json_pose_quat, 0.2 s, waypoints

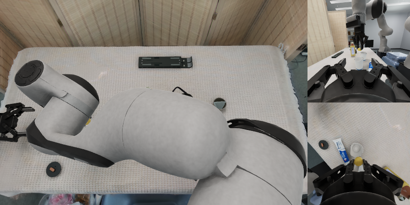R 446 211 171, 0 -2 -100, 82 -58 1, 28. L 456 419 160, -1 -100 -2, -100 1 -2, 85. Camera 209 -41 855, 39 -1 -92, -6 -100 -2
{"right": {"position": [0.446, 0.211, 0.171], "rotation": [0.010, 0.888, 0.459, -0.006], "gripper": 0.028}, "left": {"position": [0.456, 0.419, 0.160], "rotation": [0.492, 0.496, -0.512, 0.500], "gripper": 0.085}}

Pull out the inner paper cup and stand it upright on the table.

{"right": {"position": [0.457, 0.240, 0.149], "rotation": [0.002, 0.892, 0.453, -0.003], "gripper": 0.000}, "left": {"position": [0.457, 0.424, 0.163], "rotation": [0.504, 0.497, -0.501, 0.498]}}
